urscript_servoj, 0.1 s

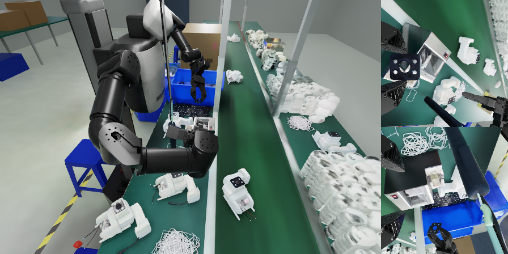R joints -32 -68 47 -96 20 -70 29, 283 -138 236, -14 85 -50, 20 52 83, 64. L joints -27 102 -66 -131 71 1 -32, 268 178 225, 16 -85 -50, -84 -38 37, 44. Camera 347 -840 819, -10 78 -62, 99 13 0
servoj([-0.5651, -1.1839, 0.8164, -1.6703, 0.3472, -1.2302, 0.5009]) # right
rq_move(79) # right
servoj([-0.4780, 1.7733, -1.1599, -2.2791, 1.2363, 0.0098, -0.5639]) # left
rq_move(132) # left

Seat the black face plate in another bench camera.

servoj([-0.5730, -1.1519, 0.8356, -1.6399, 0.3051, -1.2300, 0.5056]) # right
rq_move(77) # right
servoj([-0.4760, 1.7480, -1.1722, -2.2707, 1.2657, -0.0206, -0.5768]) # left
rq_move(150) # left
